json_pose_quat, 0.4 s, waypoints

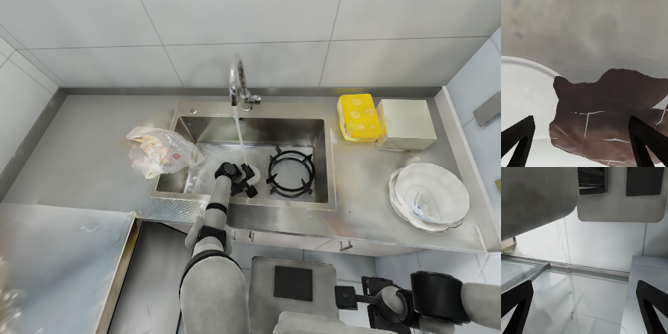R 47 -138 281, -36 6 -93, 93 -7 -37, 89. L 489 283 19, 16 15 -98, -66 75 1, 80. Camera 120 101 933, 43 14 -89, 10 -99 -10
{"right": {"position": [0.047, -0.138, 0.281], "rotation": [0.147, -0.721, -0.668, 0.115], "gripper": 0.089}, "left": {"position": [0.489, 0.283, 0.019], "rotation": [0.101, -0.350, 0.930, 0.043], "gripper": 0.080}}

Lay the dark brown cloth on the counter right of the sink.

{"right": {"rotation": [0.147, -0.720, -0.668, 0.115]}, "left": {"position": [0.483, 0.279, 0.012], "rotation": [0.096, -0.347, 0.932, 0.043], "gripper": 0.004}}
